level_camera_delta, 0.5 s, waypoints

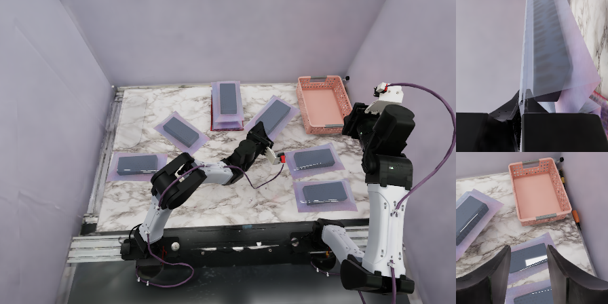R 383 588 447, 14 30 94, 99 0 -14, 43. L 140 790 556, 60 4 80, -3 100 -3, 3. Camera 959, 1 87 49, 100 -1 0

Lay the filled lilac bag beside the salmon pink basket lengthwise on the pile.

R500500500500500500501 L503455495511500490497
